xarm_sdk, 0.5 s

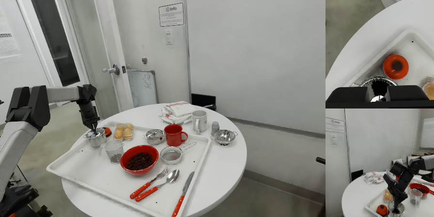R 516 263 91, 28 41 -87, 81 -59 -1, 2. Camera 46 -511 560, 74 51 -43, 52 -85 -12
arm.set_servo_cartesian([516.2, 262.9, 91.4, -179.1, -29.8, 53.5])
arm.set_gripper_position(26)

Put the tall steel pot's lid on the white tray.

arm.set_servo_cartesian([506.2, 264.4, 164.5, -181.3, -33.3, 52.1])
arm.set_gripper_position(0)
